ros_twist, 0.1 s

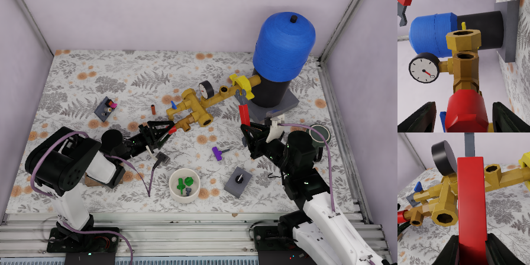R 270 -170 225, 80 56 -23, 49 -82 -29, 18. L 304 54 157, 50 -87 3, 12 3 -99, 47. Camera -161 4 956, 49 -4 -87, -1 -100 4

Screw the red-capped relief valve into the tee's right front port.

right_twist: {linear: {x: 0.000, y: 0.000, z: 0.000}, angular: {x: 0.00, y: 0.00, z: 0.00}}
right_gripper: {position: 0.000}
left_twist: {linear: {x: -0.021, y: 0.029, z: 0.004}, angular: {x: -0.02, y: 0.01, z: -0.17}}
left_gripper: {position: 0.048}
